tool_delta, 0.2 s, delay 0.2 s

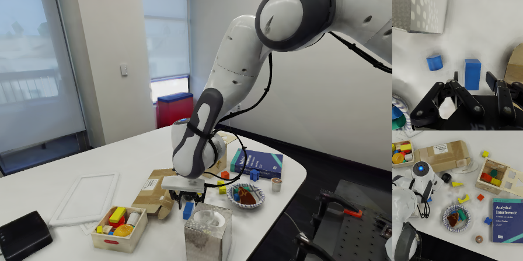R -45 561 647, 0 100 0, -98 0 19, 58. Camera 597, -1 36 93, 100 3 0

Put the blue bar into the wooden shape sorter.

R499501501500500500500
